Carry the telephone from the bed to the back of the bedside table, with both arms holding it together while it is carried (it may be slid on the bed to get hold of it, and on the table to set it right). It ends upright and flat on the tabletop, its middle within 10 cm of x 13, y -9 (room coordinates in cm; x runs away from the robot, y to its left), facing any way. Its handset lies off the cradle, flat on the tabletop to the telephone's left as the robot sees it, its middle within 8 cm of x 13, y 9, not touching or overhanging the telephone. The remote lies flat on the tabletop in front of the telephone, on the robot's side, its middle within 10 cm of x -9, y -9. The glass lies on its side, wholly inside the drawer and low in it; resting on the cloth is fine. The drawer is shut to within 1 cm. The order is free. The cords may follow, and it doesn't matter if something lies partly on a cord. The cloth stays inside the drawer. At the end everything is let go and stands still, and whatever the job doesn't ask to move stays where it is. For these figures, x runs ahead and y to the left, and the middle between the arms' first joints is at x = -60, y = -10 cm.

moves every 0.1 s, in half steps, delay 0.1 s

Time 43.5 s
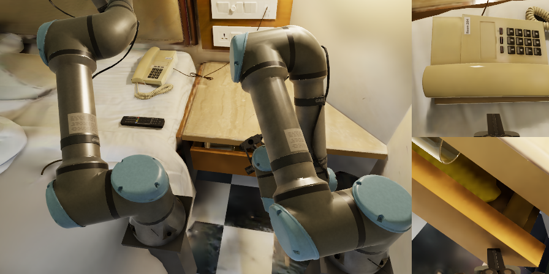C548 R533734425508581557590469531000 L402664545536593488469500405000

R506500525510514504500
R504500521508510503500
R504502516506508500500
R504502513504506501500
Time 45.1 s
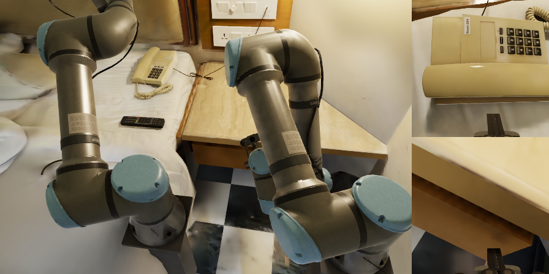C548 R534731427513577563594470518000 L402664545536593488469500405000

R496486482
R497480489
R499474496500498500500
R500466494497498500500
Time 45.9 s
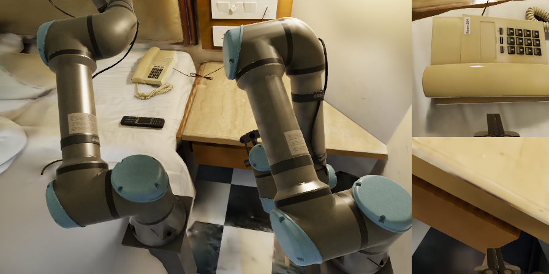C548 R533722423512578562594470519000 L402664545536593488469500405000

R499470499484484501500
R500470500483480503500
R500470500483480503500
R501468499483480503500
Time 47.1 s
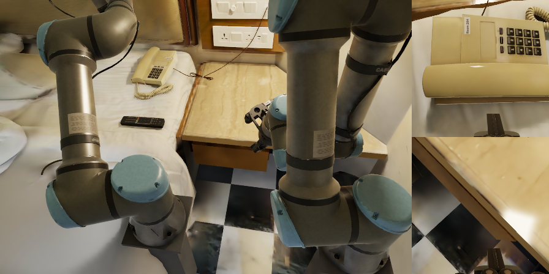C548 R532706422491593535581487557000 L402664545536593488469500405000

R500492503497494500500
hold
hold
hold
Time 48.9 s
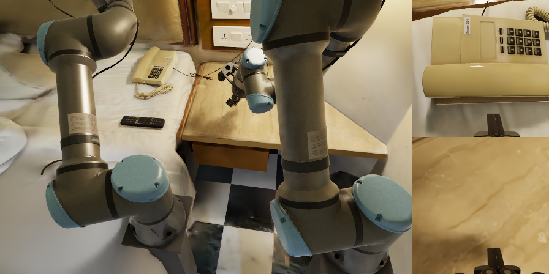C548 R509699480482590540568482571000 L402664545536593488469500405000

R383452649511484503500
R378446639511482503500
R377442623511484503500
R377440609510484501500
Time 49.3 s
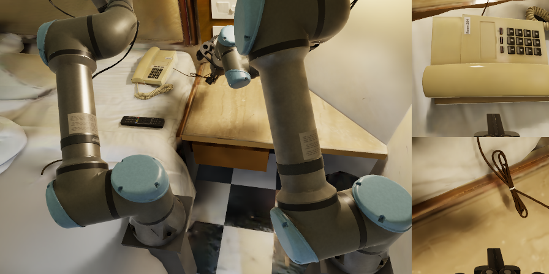C548 R488690506476587544561478576000 L402664545536593488469500405000

R378440593510484501500
R387442579508486503500
R395446565508486503500
R405450550507488501500
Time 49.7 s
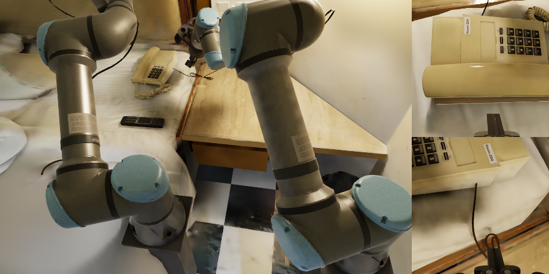C548 R466679523471583547554474580000 L402664545536593488469500405000

R417456538507490501500
R432462528504492501500
R452472520504494501500
R470482513
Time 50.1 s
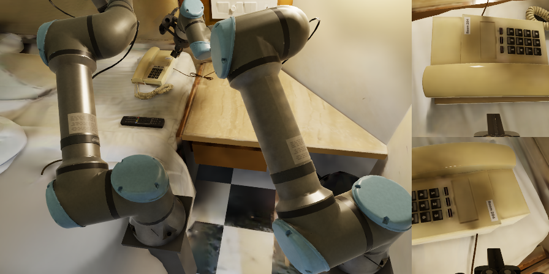C548 R452671530467581548549471582000 L402664545536593488469500405000

R487494504
R496498501
hold
hold
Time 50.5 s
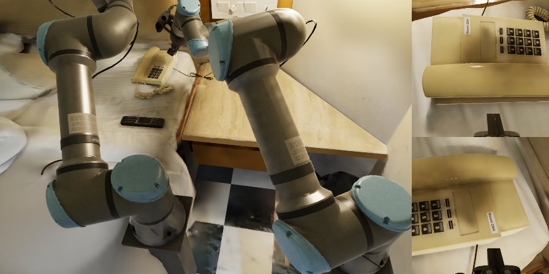C548 R450670531467581548548471583000 L402664545536593488469500405000

hold
L500512500
L499524499
L499534499
L499534499
L499530499
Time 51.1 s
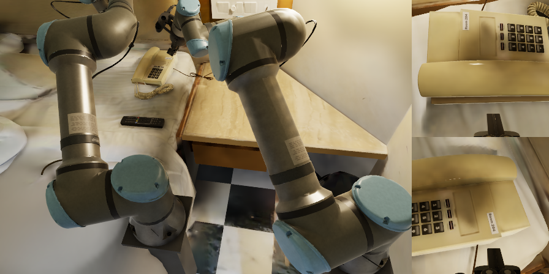C548 R449670531467581548548471583000 L402668545536593488469500405000

R499510501 L499532499
R497520503 L499532499500498500500
R496528504 L499534499
R494526506 L499536496
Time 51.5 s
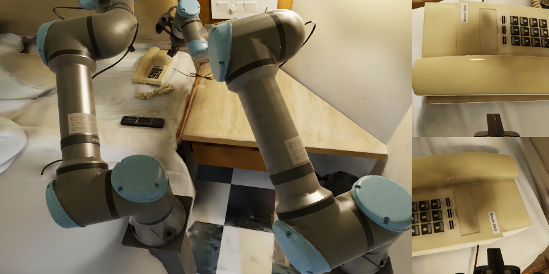C548 R449672531467581548548471583000 L402674545536593488470500405000

R496524504 L499528499
R496526504 L500528500
R496530501 L500530500
R496534501 L501534499
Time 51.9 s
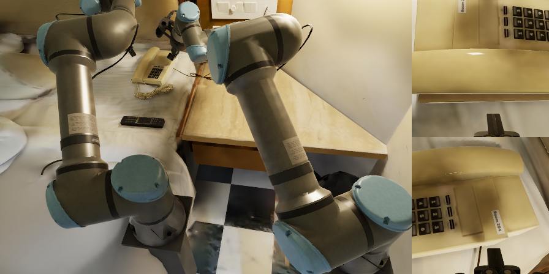C548 R448676532467581548548471583000 L402679544536593489470500405000

R497534500 L504534499
R500530500 L504530499
R499528501 L504530499
R499532501 L503530500
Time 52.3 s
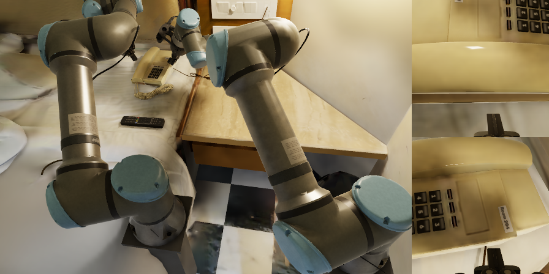C548 R448682532467581548548470583000 L402685544536593489470500405000

R497536500 L504534499
R497534500 L504534499
R497528500 L504530499
R496524501 L506524500
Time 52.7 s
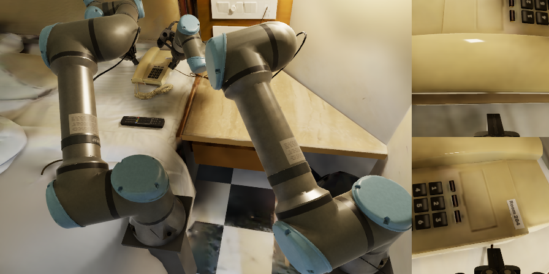C548 R447688532467581548548471583000 L402690544536593489470500405000

R494520503 L508520497
R492514503 L511514497
R490508504 L513508496
R492502503 L511498500
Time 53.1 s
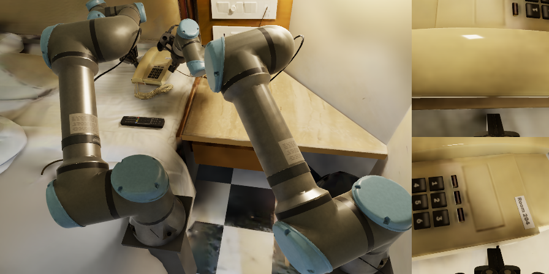C548 R446691532467581548548470583000 L403694543536593488470500405000

R494504503 L508496500
R494502500500498500500 L507494501
R494500500 L507496501
R494498497 L508496500
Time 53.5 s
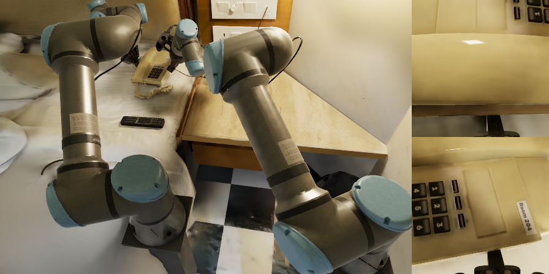C548 R445691533467581548548470583000 L405695543536593488470500405000

R493498496 L507496501
R490498496 L510496501
R490496496500498503500 L513496501
R489490497 L513490501
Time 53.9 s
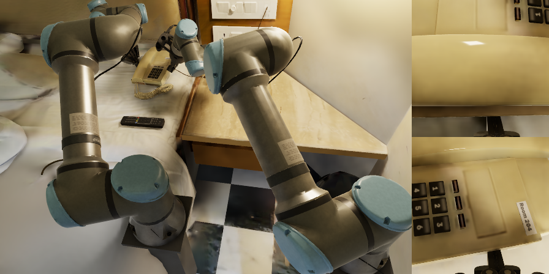C548 R445691533467581548548470583000 L405695543536593489470500405000

R489484497 L511486503
R487476496 L511478500
R489468494 L511470500
R487464493 L511468497
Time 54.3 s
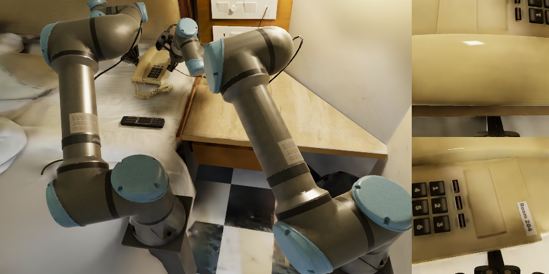C548 R445690533466581548548471583000 L405693543535593489470500404000

R489464492 L511468494
R487466490 L510468496
R487466490 L511468494
R486476492 L510478499
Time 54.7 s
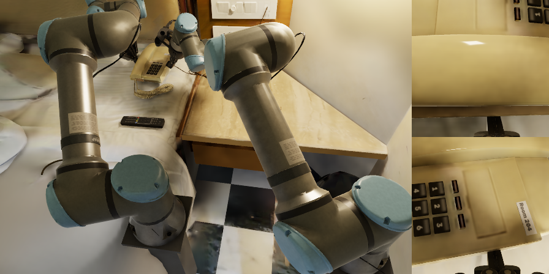C548 R445685532466581548548471583000 L405688542535593489470500404000

R489484494 L511486500
R489492494 L511494500
R489492494 L511496500
R487490496 L511494500
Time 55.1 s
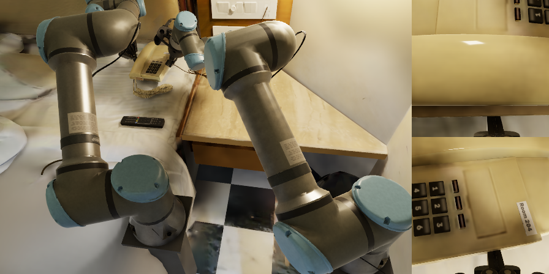C548 R445684532466581548548471583000 L405687542535593489470500404000

R487490496 L511492503
R487490496 L511492503
R487490496 L511492503
R489490497 L511496500
R489490497 L511496500
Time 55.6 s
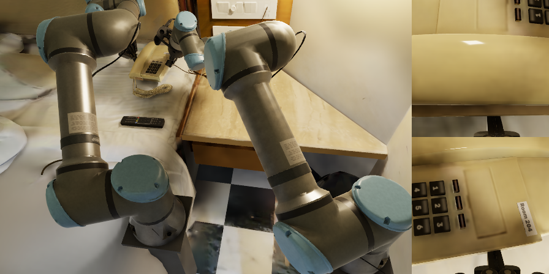C548 R445684531466581548548471583000 L404687542535593489470500404000

R489490497 L511496500
R489490497 L511494500
R489490497 L511494500
R500490492 L523494497
R510490487 L534494491
R520490483 L544494487
R521490487 L544492487
R514490489 L537492491
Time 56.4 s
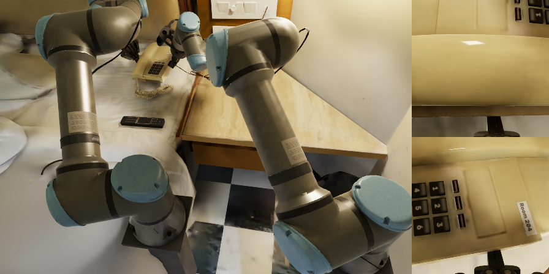C548 R448684530466581548548471583000 L408687540535593489470500404000

R514490489 L537492491
R516488487 L540492491
R523490486 L545492489
R523490486 L544492490
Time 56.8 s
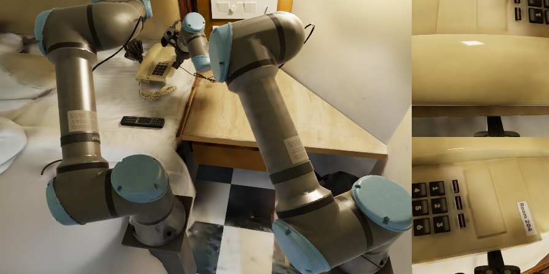C548 R453684528466581548548471583000 L412687538535593489470500404000

R514490489 L537494491
R514490489 L537492491
R514490489 L538492490
R521492484 L544492487
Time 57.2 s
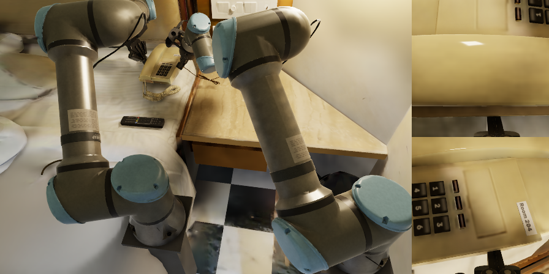C548 R457684526466581548548471583000 L417687536535593489470500404000

R521490484 L544494487
R514490489 L537494491
R514490492 L537492494
R517490494 L538492496
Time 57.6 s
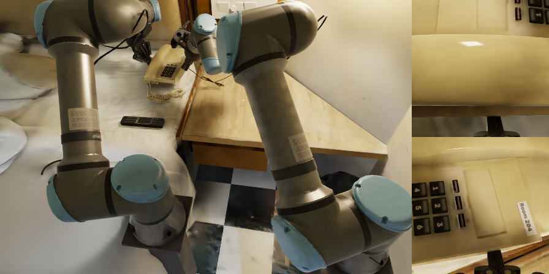C548 R462684523466581548548471583000 L422687534535593489470500404000

R525490492 L547492493
R525490492 L547492493
R524492490 L547492493
R523492492 L545492494
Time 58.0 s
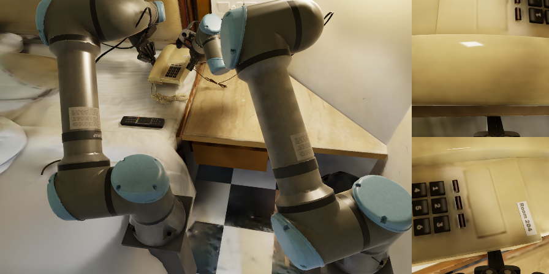C548 R468683522466581548548471583000 L427687533535593489470500404000

R517492494 L538494496
R517490494 L538494496
R518490493 L541494496
R523490492 L545492494500502497500
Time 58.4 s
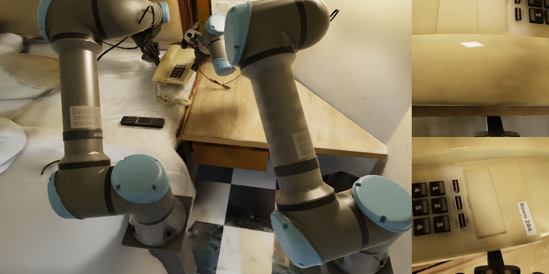C548 R473684521466581548548471583000 L432687532535593489470500404000

R524492493 L547492493
R524492493 L547492493
R525492492 L547492493
R516490493 L538492496
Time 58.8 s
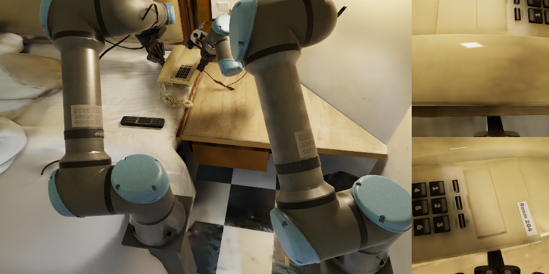C548 R479684520466581548548471583000 L438687530535593488470499405000

R516490493 L540492494
R518490493 L540494494
R525492492 L547494493
R524492493 L547494493
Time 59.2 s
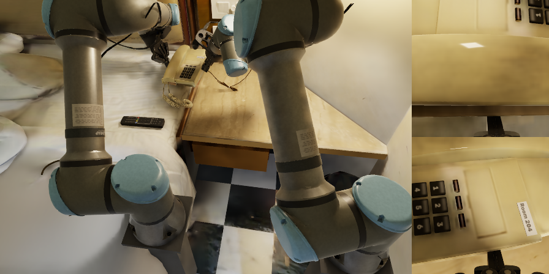C548 R483683518466581548548471583000 L443687529535593488470499405000

R524492493 L547492493
R523492492 L547492493
R516492493501500501500 L538492496
R516492493 L538492496
